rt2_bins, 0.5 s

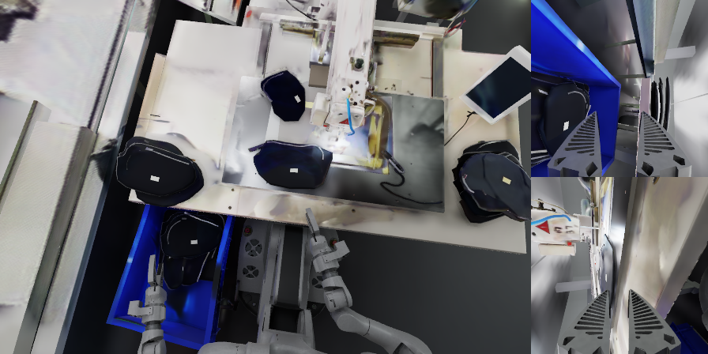R 471 -27 489, 87 36 -33, -31 -13 -94, 36. L 190 572 393, 88 29 -38, 36 12 93, 84. Camera 289 110 1719, 24 5 -97, 15 -99 -1

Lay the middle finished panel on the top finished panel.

0 171 147 150 123 142 127 177 128 128 128 128 128 128 74
